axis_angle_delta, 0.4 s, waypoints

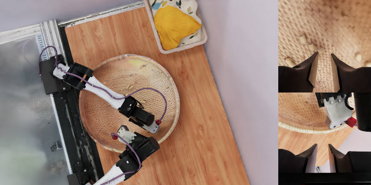R 338 -163 223, 28 37 -88, 69 56 46, 23. L 337 -45 45, 29 -32 -90, -75 -66 -1, 27. Camera 282 -125 1493, 6 14 -99, 96 -28 2

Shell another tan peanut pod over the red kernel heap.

right position: 0.0 0.0 0.0; rotation: -0.48 0.53 -0.70 0.1; gripper: 2.3
left position: -1.4 4.6 5.2; rotation: -0.15 -0.02 -0.99 31.9; gripper: 2.7
